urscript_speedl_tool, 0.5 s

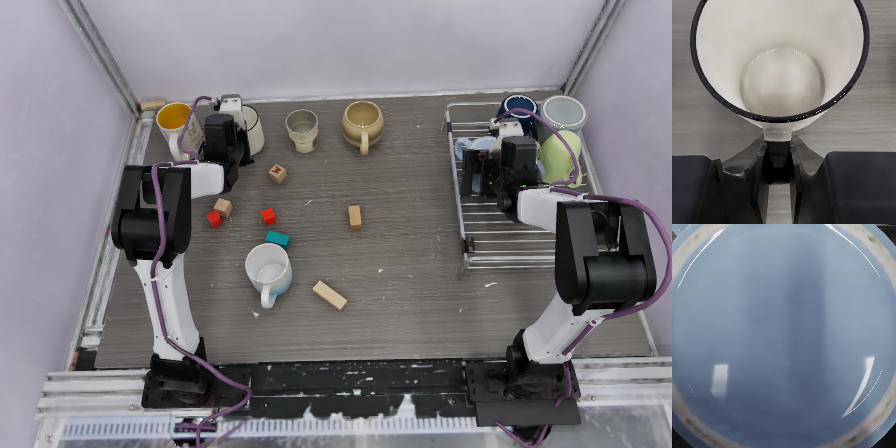R 294 872 605, -1 61 80, 100 -1 2, 89. L -269 885 727, -2 49 87, 100 0 3, 13. Camera 942, -4 87 50, 100 5 0

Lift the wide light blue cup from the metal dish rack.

speedl(in_tool([-0.003, 0.000, 0.000, 0.00, -0.01, 0.00]), a=5) # right
rq_move(0) # right
speedl(in_tool([0.001, -0.001, 0.000, 0.00, 0.00, 0.00]), a=5) # left
rq_move(255) # left
